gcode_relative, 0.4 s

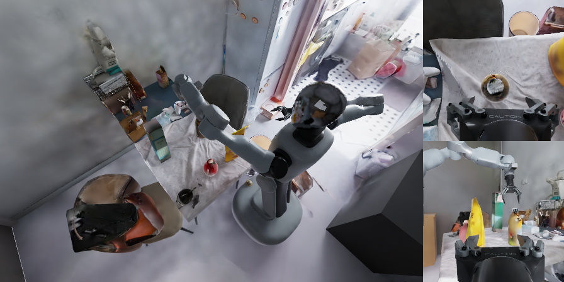R 276 -228 199, 41 91 0, 91 -41 0, 79. L 581 196 258, -2 -24 -97, -99 11 -1, 100. Camera -98 659 1201, 41 -35 -84, -65 -76 0

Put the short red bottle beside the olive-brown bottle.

T1 G91 G1 X0.0 Y0.0 Z0.0 A0.0 B0.0 C0.0 S80.4
T2 G91 G1 X-95.8 Y97.4 Z-25.6 A3.7 B1.1 C-15.6 S100.4
